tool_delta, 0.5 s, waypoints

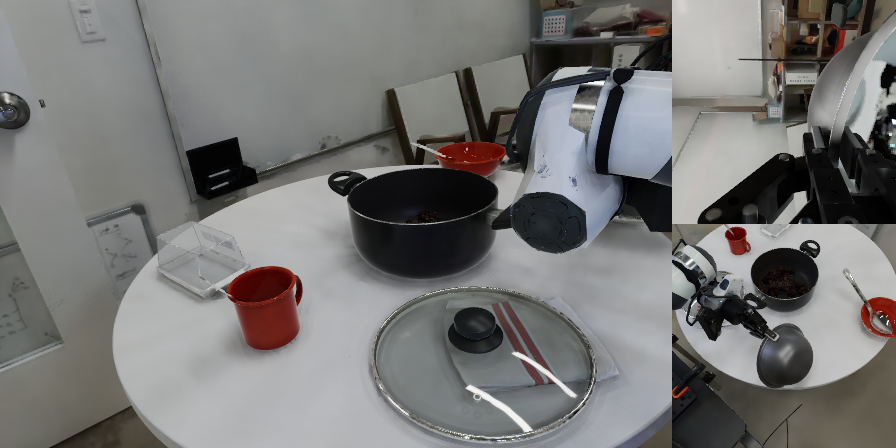R 394 234 660, 64 6 76, -4 100 -6, 13. Camera 398, -5 42 90, 99 12 0

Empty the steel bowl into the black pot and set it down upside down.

R502499502501500500487
